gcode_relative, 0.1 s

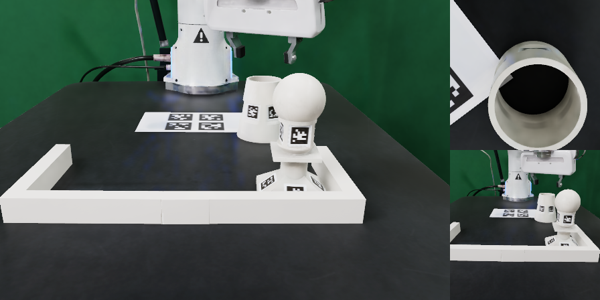R 362 93 144, -15 13 -98, 64 77 0, 79. Camera 1078 -28 240, -93 8 -35, 8 100 2

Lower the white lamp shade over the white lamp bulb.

G91 G1 X-1.5 Y-0.4 Z-13.7 A0.0 B0.0 C0.0 S79.7
